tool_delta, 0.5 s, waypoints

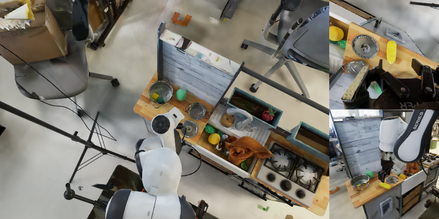R 19 1209 254, 10 98 19, -99 9 8, 73. Camera 1311, 0 96 27, 100 0 0

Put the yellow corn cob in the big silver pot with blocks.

R507497583500500497481
